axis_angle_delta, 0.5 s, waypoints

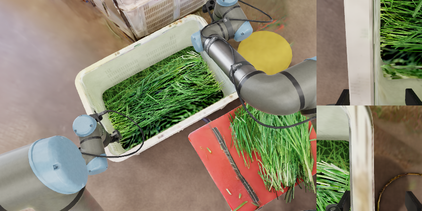R 872 -217 315, 12 6 -99, 37 -93 -1, 77. L 412 318 319, -1 1 -100, 37 -93 -1, 77. Camera 147 -21 1496, 33 9 -94, -10 -99 -13

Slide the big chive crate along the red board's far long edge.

right position: 0.7 -1.6 0.4; rotation: -0.71 -0.44 0.56 0.7
left position: 0.5 -1.4 0.3; rotation: -0.24 -0.72 0.65 0.7; gripper: 7.7
